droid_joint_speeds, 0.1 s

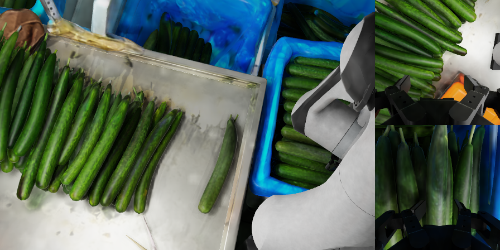R joints -29 18 -6 -165 15 175 24, 216 -470 292, -12 7 -99, -86 49 14, 46. L joints 1 -40 -1 -154 1 113 45, 331 285 632, -1 1 -100, -100 -1 1, 85. Camera -29 -37 1440, 33 -7 -94, -21 -98 0

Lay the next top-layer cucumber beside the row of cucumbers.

[0.01, 0.00, -0.01, 0.03, 0.02, -0.05, 0.02, 0.92, 0.00, 0.00, 0.00, 0.00, 0.00, 0.00, 0.00, 0.00]
